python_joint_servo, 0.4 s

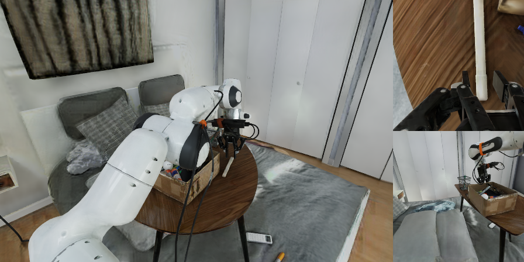R joints -3 49 14 -51 -19 83 0, 692 10 39, -31 -17 -94, -17 98 -12, 36. Camera -52 -343 590, 72 53 -45, 57 -82 -5
arm.servo_j([-0.053, 0.852, 0.250, -0.887, -0.330, 1.451, 0.005])
arm.gripper.move(0.036)

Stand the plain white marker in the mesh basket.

arm.servo_j([-0.046, 0.875, 0.250, -0.857, -0.330, 1.431, -0.033])
arm.gripper.move(0.037)
